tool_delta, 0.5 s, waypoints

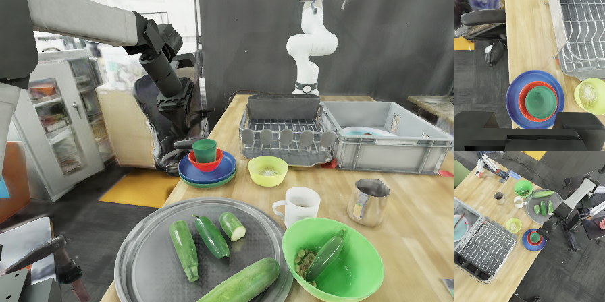R -133 218 598, 25 84 48, 95 -11 -30, 25. Camera 405, -2 46 89, 100 5 0

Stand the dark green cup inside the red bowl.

R503499471499504500501
